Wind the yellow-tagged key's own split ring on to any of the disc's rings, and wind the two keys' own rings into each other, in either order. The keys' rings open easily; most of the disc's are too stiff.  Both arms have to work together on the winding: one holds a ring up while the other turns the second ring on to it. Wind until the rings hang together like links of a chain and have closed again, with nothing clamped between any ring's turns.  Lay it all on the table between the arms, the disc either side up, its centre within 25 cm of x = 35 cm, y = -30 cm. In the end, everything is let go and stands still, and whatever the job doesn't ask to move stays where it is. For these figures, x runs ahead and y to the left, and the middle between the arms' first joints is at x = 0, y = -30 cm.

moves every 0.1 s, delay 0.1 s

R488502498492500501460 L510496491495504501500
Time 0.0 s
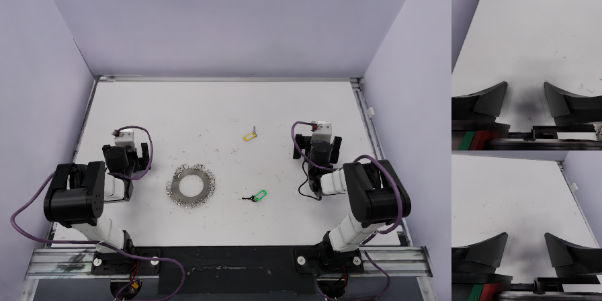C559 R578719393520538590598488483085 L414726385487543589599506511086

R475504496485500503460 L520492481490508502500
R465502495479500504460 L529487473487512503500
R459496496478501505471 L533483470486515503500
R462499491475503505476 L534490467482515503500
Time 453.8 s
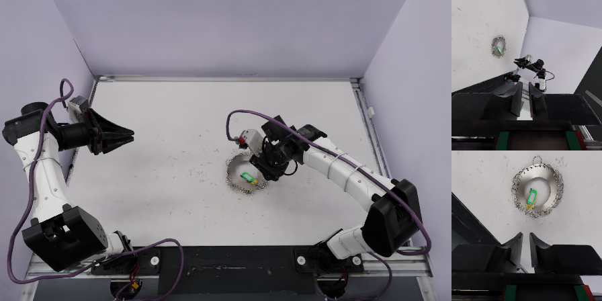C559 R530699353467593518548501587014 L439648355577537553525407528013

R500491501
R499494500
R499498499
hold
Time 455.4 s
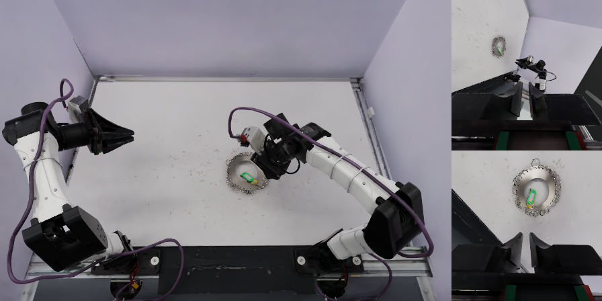C559 R530697353466592518549501587014 L439648355577537553525407528013

hold
hold
hold
hold
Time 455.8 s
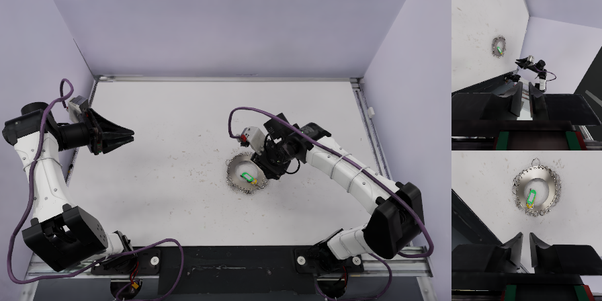C559 R530697353466592518549501587014 L439648355577537553525407528013

done
